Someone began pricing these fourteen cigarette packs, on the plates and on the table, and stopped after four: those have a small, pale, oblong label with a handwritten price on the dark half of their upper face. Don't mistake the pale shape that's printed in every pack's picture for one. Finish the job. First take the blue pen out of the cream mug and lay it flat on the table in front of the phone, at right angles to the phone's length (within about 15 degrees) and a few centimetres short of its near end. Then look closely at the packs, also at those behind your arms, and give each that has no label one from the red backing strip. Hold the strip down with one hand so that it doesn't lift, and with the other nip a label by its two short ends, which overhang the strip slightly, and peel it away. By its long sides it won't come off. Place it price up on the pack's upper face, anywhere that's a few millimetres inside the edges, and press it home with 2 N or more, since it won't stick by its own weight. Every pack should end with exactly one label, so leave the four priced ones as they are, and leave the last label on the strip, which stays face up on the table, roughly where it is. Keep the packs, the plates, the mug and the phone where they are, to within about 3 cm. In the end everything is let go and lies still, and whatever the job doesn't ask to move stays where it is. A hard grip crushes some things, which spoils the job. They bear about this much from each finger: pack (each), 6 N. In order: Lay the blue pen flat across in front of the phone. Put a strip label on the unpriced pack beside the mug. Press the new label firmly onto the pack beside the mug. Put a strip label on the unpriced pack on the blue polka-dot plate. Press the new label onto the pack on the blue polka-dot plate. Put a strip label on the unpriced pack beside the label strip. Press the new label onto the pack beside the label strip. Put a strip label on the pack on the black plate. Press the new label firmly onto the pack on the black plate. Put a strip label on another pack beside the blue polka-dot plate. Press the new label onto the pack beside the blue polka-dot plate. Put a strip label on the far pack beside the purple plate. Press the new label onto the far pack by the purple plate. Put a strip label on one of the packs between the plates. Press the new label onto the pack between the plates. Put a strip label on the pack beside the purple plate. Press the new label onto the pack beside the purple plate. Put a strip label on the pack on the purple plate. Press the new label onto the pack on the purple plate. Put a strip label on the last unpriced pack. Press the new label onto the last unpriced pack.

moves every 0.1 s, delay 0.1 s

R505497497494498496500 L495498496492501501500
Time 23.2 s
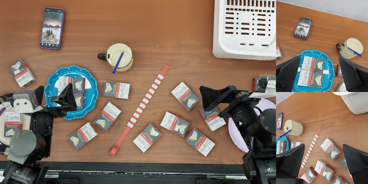C586 R550665266474548584586550498088 L434663268498525597598480507088

R509493494488497492500 L490495493485502502500
R513488492484495488500 L486490490479504503500
R515484491482494486500 L485481490478504502500
R517489485480493485500 L487484486475506503500
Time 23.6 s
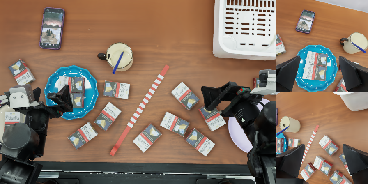C586 R552660266476558578590543496088 L430661267499539592598483509088

R518496481476493485500 L488494481472507504500
R520498478475493484500 L487501479469507505500
R521497478475493484500 L487503477468507505500
R521496477476493483500 L486500477469507505500
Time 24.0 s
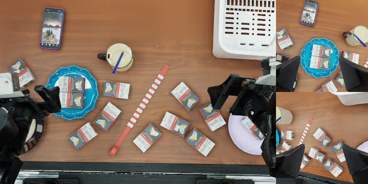C586 R556657264479575563595530495088 L425657264500561579599488509088

R522495476476494483500 L486496477470508504500
R523494476476494483500 L485495476471508504500
R523493475476494483500 L485494475470508504500
R522493476477494484500 L486494475472507504500
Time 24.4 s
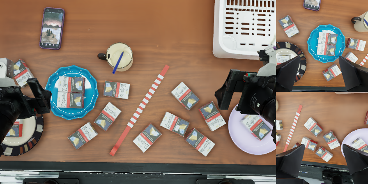C586 R560654261487588546599516496088 L420655261501580561600493507088

R520494476478495485500 L488494475474507503500
R517495477481495487500 L490495476478506503500
R513497480485496490500 L493496479484504502500
R509498483490497493500 L494495482487504502500
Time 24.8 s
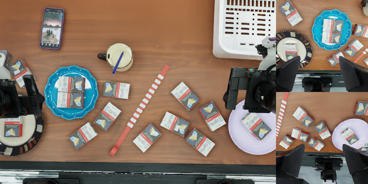C586 R565652258496595530600504498088 L417654258501591542600497504088

R506498487494498496500 L493494485488503502500
R504497491497499497500 L492491488488503502500
R503497494498499498500 L491491489487503502500
R503497496 L492493488488503501500
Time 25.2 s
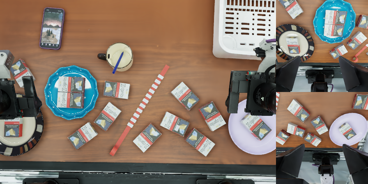C586 R566652255498597526600502499088 L416653256500594533600499502088

R502497497 L494494489491502501500
R501497498 L496495490495502501500
R501499499 L498495492497501500500
L498495495
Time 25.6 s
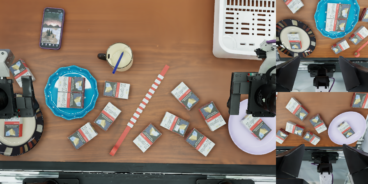C586 R566651255499597525600501500088 L415653254500596526600500501088

L498494496
L498495497
L499497498
hold
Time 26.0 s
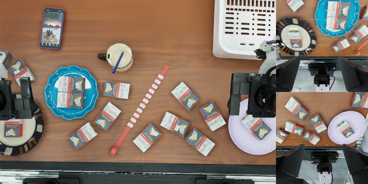C586 R566651254499597525600501500088 L414651253500597526600500500088

hold
hold
hold
hold
L507503505499499498460
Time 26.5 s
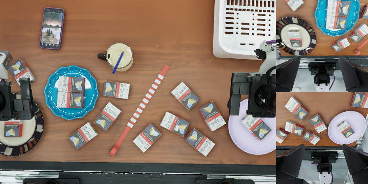C586 R566651254499597525600501500088 L414652253500597525600500500088

L514506509498498496460
L525510514496495492462
L534514518495493489490
L541515520494492487494
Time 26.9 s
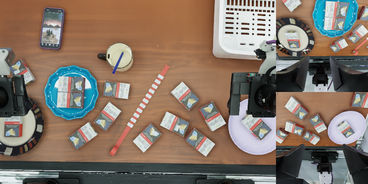C586 R566651254499597525600501500088 L418654256504597522600495502042

L544514521495491486500
L544513522495490486500
L544513523496489485500
L545513523496489485500
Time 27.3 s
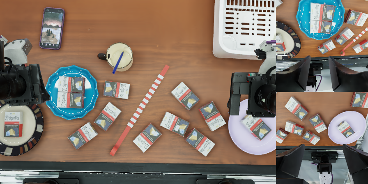C586 R566651254499597525600501500088 L429659261514598515598484510042

L545513523495489485500
L546512524495490485500
L547512524495490485500
L547512523495490485500
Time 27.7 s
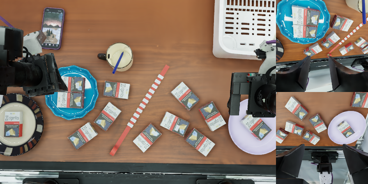C586 R566651254499597525600501500088 L440664268525596511594473519042

L547512522495490485500
L547511523495490484500
L547511523495490484500
L536507517496492488500
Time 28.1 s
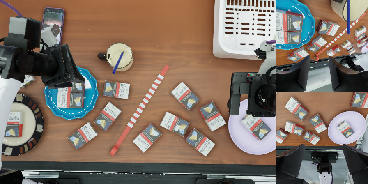C586 R566651255499597525600501500088 L451669274536593508588463529042

L534506516496493489500
L532504514497493490500
L532503515497494490500
L527504510498495492500
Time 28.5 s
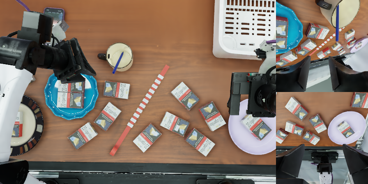C586 R566651255499597525600501500088 L458672278543590507583457536042

L524503509498496492500
L522502507498496493500
L521503507498497493500
L520505506497498494500
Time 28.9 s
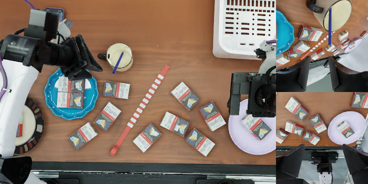C586 R566651255499597525600501500088 L462673280547588507579454540042

L519504505498498495500
L518501505499498495500
L518500505499498495500
L518501505499498495500
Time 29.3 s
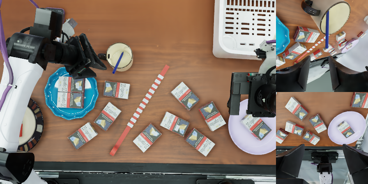C586 R566651255499597525600501500088 L465674281550587507577452542042

L516502504498499496500
L513501502499499496500
L511500501499500497500
L510498500
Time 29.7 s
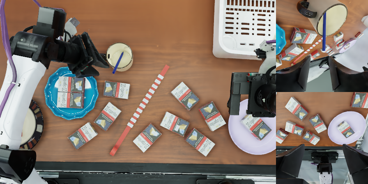C586 R566651255499597525600501500088 L467675283551586507576451543042

L509499499
L509499499
L508500499
L506500499
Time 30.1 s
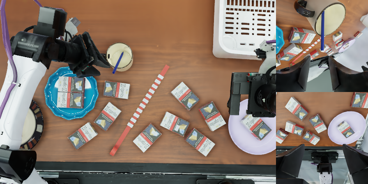C586 R566651255499597525600501500088 L468674282552585506575450543042

L503501501
hold
hold
hold
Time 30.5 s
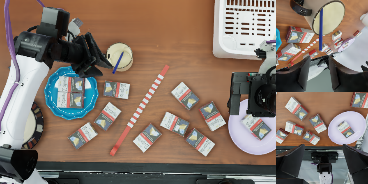C586 R566651255499597525600501500088 L469675282553585506575450543042

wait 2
L504506501501502500500
L508512502501504500500
L511516502502505500500
L512517500501505500500
L511514499501504500500
L508511499501503500500
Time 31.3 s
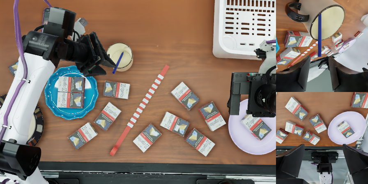C586 R566651255499597525600501500088 L472678284553584505576449541042

L506512498
L504512497
L504513495
L504515494
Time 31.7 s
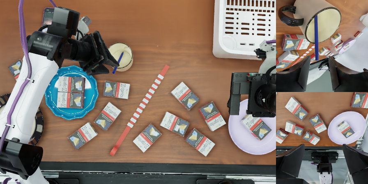C586 R566651255499597525600501500088 L474679285554584507576448539042

L504517493497501501500
L503516493497501501500
L501514493497501501500
L500512493497500501500
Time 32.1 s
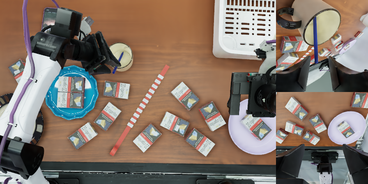C586 R566651255499597525600501500088 L475681285554584507576447538042

L499510493497500501500
L499510492497500501500
L499509492497500501500
L499507493497501501500
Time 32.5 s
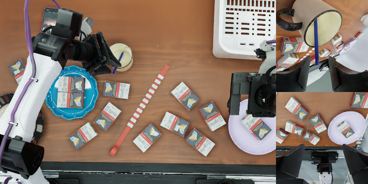C586 R566651255499597525600501500088 L475683284554584506576448539042

L500502496
hold
hold
hold
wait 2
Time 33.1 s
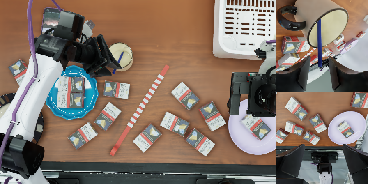C586 R566651255499597525600501500088 L475684283554584505577449539042

hold
hold
L500498501
L500498502
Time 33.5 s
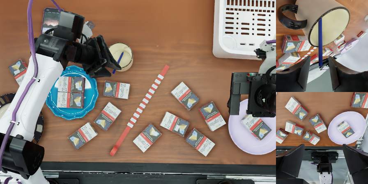C586 R566651255499597525600501500088 L475684283553584504577450540042

L500498502
L501498502501500500460
L500500502501500500460
L500500501500500500472
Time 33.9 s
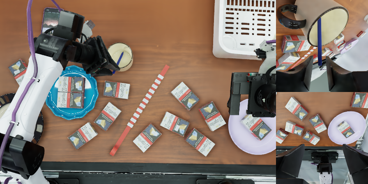C586 R566651255499597525600501500088 L475683283554584504577449539008

L500501501500500500493
L500501501500500500493
L500501501500500500493
hold
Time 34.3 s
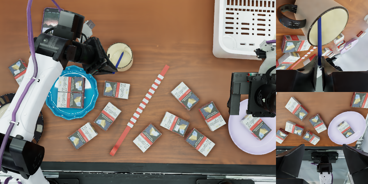C586 R566651255499597525600501500088 L475683283554584504577450539008

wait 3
L499487498
L499473496
L498461494
L497453491
L496451488
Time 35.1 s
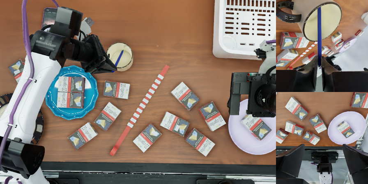C586 R566651255499597525600501500088 L475676284554584505577449539008

L496449485
L490450484
L485452485
L480468488498493506493
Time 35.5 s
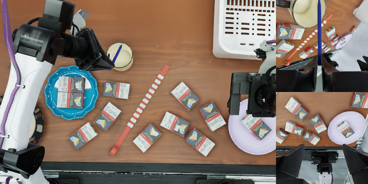C586 R566651255499597525600501500088 L475660283555583508576447536008

L477486491497487511493
L471505495496481516493
L466505500499476518493
L462501505503475519493
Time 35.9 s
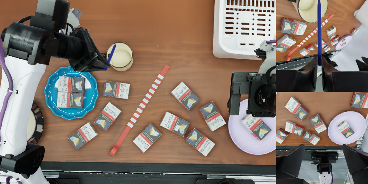C586 R566651255499597525600501500088 L471660282547588508578454543008

L460499511507474519493
L459501515509473519493
L458506516508472520493
L457509517508472520493
